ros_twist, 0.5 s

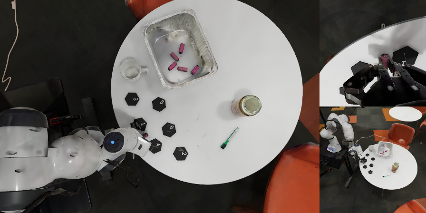R 474 -73 22, 20 -2 -98, 4 100 -2, 19. Camera 564 -71 1207, 2 9 -100, 96 -28 0

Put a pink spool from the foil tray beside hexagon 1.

twist: {linear: {x: -0.001, y: 0.000, z: -0.001}, angular: {x: 0.00, y: 0.00, z: 0.00}}
gripper: {position: 0.000}
